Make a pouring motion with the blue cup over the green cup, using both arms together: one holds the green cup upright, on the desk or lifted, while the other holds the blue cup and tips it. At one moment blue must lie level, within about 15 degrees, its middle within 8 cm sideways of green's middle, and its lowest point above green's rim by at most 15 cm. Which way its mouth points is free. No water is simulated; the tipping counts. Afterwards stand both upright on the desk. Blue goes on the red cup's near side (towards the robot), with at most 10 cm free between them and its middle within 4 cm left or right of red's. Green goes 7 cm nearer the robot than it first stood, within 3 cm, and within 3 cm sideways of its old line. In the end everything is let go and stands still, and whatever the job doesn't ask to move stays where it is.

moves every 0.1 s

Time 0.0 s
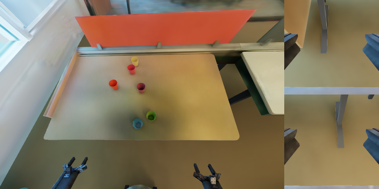C564 R593706218504567574600498497079e589650083 L381709226500569573600501499079e375650092 E500539

R496497499500499500500 L505497498500501500500
R493494498501498500500 L507494496500502500500
R484488496502496500500 L516488493501505500500
R476483494502494500500 L525483490502507500500
R467478491503492500500 L533477486503509500500
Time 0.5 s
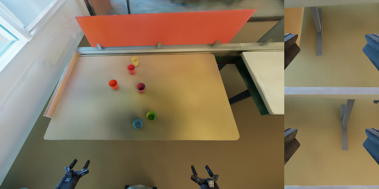C564 R584700216498565576600498505078e590650080 L391702223507566575599501490079e373650089 E500539

R461475489503491500500 L540472483503511500500
R459474488503490501500 L543472482503512499500
R457473488504490501500 L545473482503512499500
R457478488504490501500 L546478481503513499500
R454481487504489501500 L548480480503514499500e380461554
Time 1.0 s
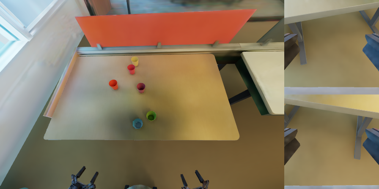C564 R559687210481560578597499524078e590649075 L416688212526561575595497469079e360647087 E500539

R453485488504489501500 L551486478504516501500
R452488488503489501500 L548487479505516502500e462477536
R451490487503488502500 L551490480504516499500
R452491487504488502500 L550492482504515499500e510506500
R452491488504489502500 L550491482504514498500e517511496
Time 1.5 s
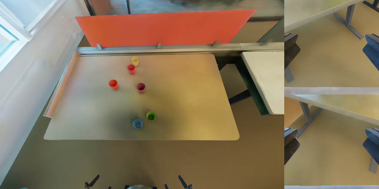C564 R532683203462555574589500545078e591649074 L444682200549554568581501442079e342639104 E500539

R452491488504489502500 L551492481503513496500
R460492490503491502500 L542494485502511498500
R467493492502492502500 L535494488502509498500
R478495496502495501500 L522496493502506499500e510506498
R487496499502497501500 L512498497501503500500e509506495
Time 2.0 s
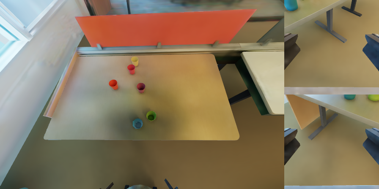C564 R514680198450551570581501558078e590649076 L463679191562550560569501428079e347642105 E500539

R494497501 L505499499
R500498502
R501499502 L497500502
R501499503 L497501502
R501498503 L498501502
R501498502
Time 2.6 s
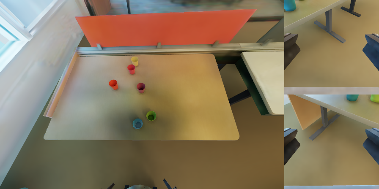C564 R513680198449551569581501559078e591649077 L464679191563550560569500428079e348643105 E500539

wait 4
B505500499
B510499499
B515499499
B518499500
B519499500
B519499500
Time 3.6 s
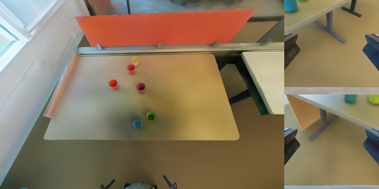C564 R513679203449551569581501559078e591649081 L464679196563550560569500428079e349643109 E500539

B519499500
B519499500
B519498500
B519498500
B519498500
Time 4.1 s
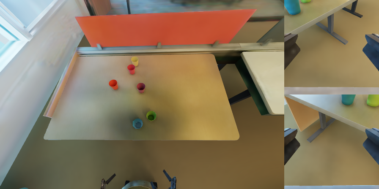C564 R514679209449551569581501559078e591649087 L465679202563550560569500428079e349643115 E500539

B519498500
B519498500
B519498500
B519498500
B519499500
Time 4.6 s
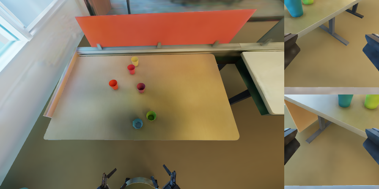C564 R514679215449551569581501559078e592649093 L465679208563550560569500428079e349643122 E500539

B519499500
B519499500
B519498500
B519498500
B519498500
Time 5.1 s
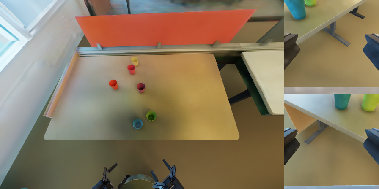C564 R515679221449551569581501559078e592649100 L465679215563550560569500428079e350643128 E500539

B519498500
B519498500
B519498500
B519499500
B519499500
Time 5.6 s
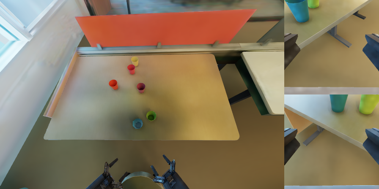C564 R515679228449551569581501559078e592649106 L466679221563550560569500428079e350643134 E500539

B519499500
B519498500
B519498500
B519498500
B519498500
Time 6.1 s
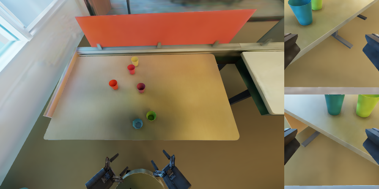C564 R515679234449551569581501559078e593649112 L466679227563550560569500428079e351643140 E500539

B519498500
B519498500
B519499500
B519499500
B519499500
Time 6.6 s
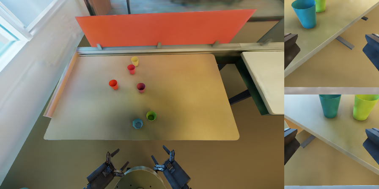C564 R516679240449551569581501559078e593649118 L467679234563550560569500428079e351643147 E500539

B519498500
B519498500
B519498500
B519498500
B519498500
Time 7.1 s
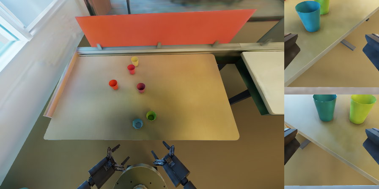C564 R516679247449551569581501559078e594649125 L467679240563550560569500428079e352643153 E500539

B519498500
B519499500
B519499500
B519499500
B519498500
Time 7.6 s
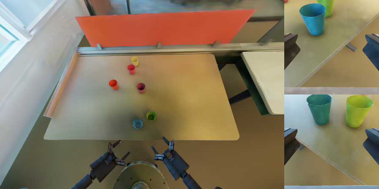C564 R517679253449551569581501559078e594649131 L468679246563550560569500428079e352643159 E500539

B519498500
B519498500
B519498500
B519498500
B519498500
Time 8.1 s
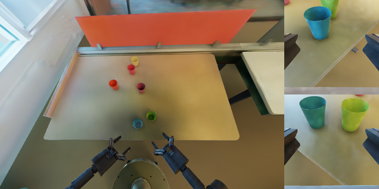C564 R517679259449551569581501559078e595649137 L468679252563550560569500428079e352643166 E500539

B519499500
B519499500
B519499500
B519498500
B519498500
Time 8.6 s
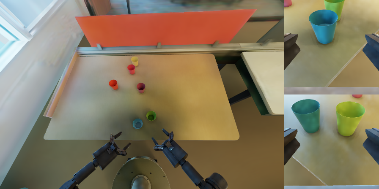C564 R518679265449551569581501559078e595649144 L469679259563550560569500428079e353643172 E500539

B519498500
B519498500
B519498500
B519498500
B519499500
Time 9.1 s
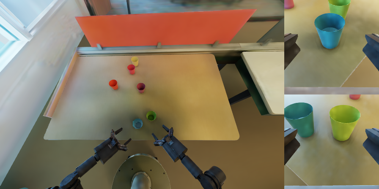C564 R518679272449551569581501559078e596649150 L469679265563550560569500428079e353643178 E500539

B519499500
B519499500
B519498500
B514498500
B509499500
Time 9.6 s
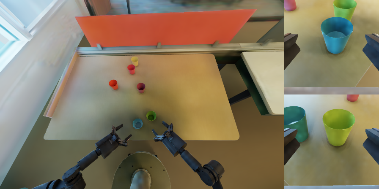C564 R519679278449551569581501559078e596649156 L469679271563550560569500428079e354643184 E500539

hold
hold
hold
hold
R500504502 L501504500
R500508504 L503509500
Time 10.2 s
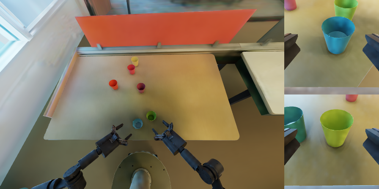C564 R519680279449550570581500559078e596649157 L470680271562550560569500428079e355643184 E500539

R499516508 L507517500
R498522511 L510524501500499499500e522512482
R499525512 L511526501e526513479
R499524512499499500500 L512527500499498499500
R499517508 L508520500
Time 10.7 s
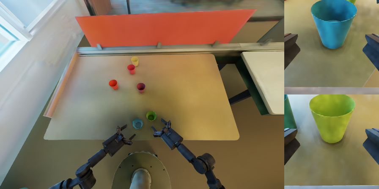C564 R519692285449551569580501559078e598649162 L475693272562550561570500429079e364648176 E500539

R499509506 L505511500
R500505503 L502505500
hold
hold
hold
R497502502 L503502503
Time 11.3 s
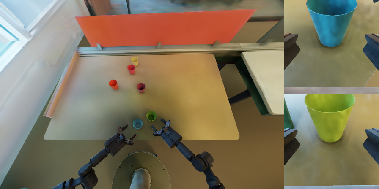C564 R518694286448551569580501560078e598649165 L476695272562550561571499429079e367649176 E500539

R495504505 L505504505
R491508510 L509507511
R487511515 L514511515500499500500
R483510518501500500500 L517510518e527505508
R483509519 L518509519
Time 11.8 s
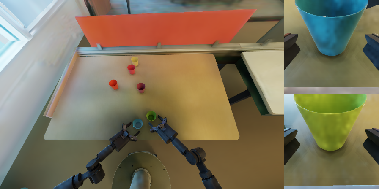C564 R513699293449551569580500560078e593649171 L482700279561550562571500430079e375650179 E500539

R486507516 L516505517
R489504514 L512502514
R492501510 L508501509
R494500506 L505500506
R498500502500499501495 L502500503500500501495
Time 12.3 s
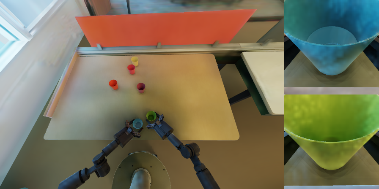C564 R508701298448551569580500560078e589648178 L487701284561550562571500430079e382650183 E500539

R500500501500499501495 L500500501500500501495
R500500500500500500495 L500500500500500500490
R500500500500500499490 L500500500500500500490e503501496
R500500500500500500490 L500501500500500500490
R500500500500500500490 L500501499500500499490
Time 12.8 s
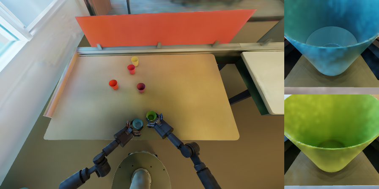C564 R508700299448550569580500560068e590648179 L488701284561550562571500430067e382651183 E500539

R500500500500500500490 L500500500500500500495
R500500500500500500495 L500500500500500500495
R500501500500500500495 L500500500500500500495
R500500500500500500495 L500500500500500500505
R500500500500500500505
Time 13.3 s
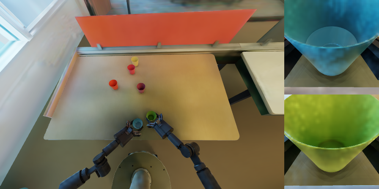C564 R508700299448550569580500560067e590648179 L487701284561550562571500430067e382651183 E500539

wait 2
R500500500 L500496500
R500498500 L500493500
R500497500 L499485500
R500496500 L500477500
R500494500 L500469501
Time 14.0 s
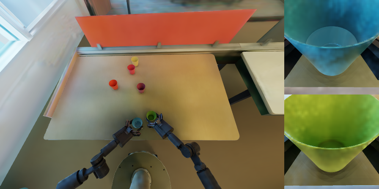C564 R508699299448550569580500560067e589648178 L487693284560550562572500430067e381650185 E500539

R500493500 L501464500e499499504
R498494496 L503463503500499500500e508500503
R496494493 L506463505
R492495485500502500500 L512462510500497500500
R489497478 L515464514500496500500e534500509
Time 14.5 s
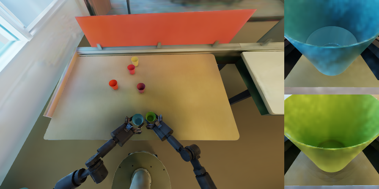C564 R505696295449550570581500559067e585649173 L491674287558551563574500432067e386649190 E500539

R487500474499502500500 L516468515501496500500e537499507
R488500475 L517474515500496499500
R491500481 L512483511500497500500
R494500488500501500500 L507490507
R497500494 L504495503
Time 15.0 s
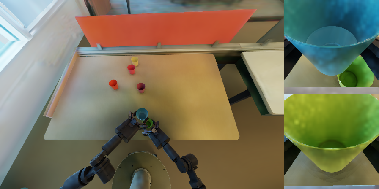C564 R500696285450551570582500558067e578650162 L497664293555550567577500436067e399648193 E500539

hold
hold
hold
L500500500502501502500
L500500501503502504500
L501500501507506509500
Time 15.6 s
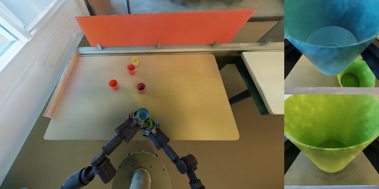C564 R500696284450551570582500557067e578650161 L498663293555550567575506434067e399648195 E500539

L501500501510509512500
L502500502512512516500
L502499503514514519500e494496513
L502499504515514520500e497497509
L503500502515514519500
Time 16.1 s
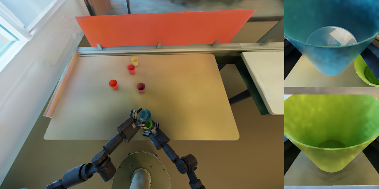C564 R500696284450551570582500557067e578650161 L499664294555550567549546426067e394645202 E500539

L503499502515514519500
L501499503515514520500e497496509
L501500503515514520500e501498505
L503500502514513519500
L503499503515514519500
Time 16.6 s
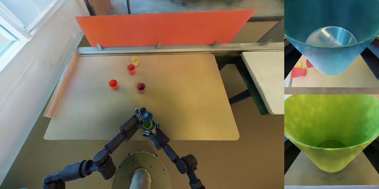C564 R500696284450551570582500557067e578650161 L500663295555550567506578437067e391642210 E500539

L502499503515515520500e496494510
L502500503515514520500e501497505
L503500502514513519500
L502499503515514519500
L502500503514514519500e503501499
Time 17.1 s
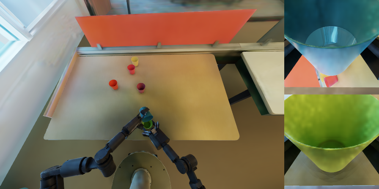C564 R500696284450551570582500557067e578650161 L501663296555550567461586468067e389639215 E500539

L502500502512512516500e505502497
L502500501510510513500
L501500501507506509500
L500500501504504506500e507505492
L501500500502502503500e507506490
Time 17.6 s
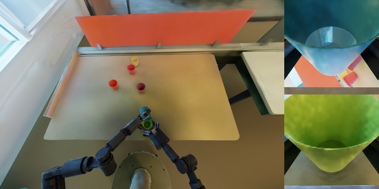C564 R500696284450551570582500557067e578650161 L502664297555550567441580488067e391640215 E500539

hold
hold
hold
hold
L499500500499499498500
L499500501497497496500
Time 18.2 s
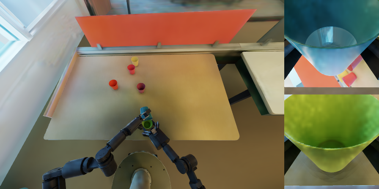C564 R500696284450551570582500557067e578650161 L502664297555550567443581486067e392641212 E500539

L499500501494494492500e516512477
L497500501491492489500e520515469
L497501500488489484500
L496501502486487481500
L496501502486487481500
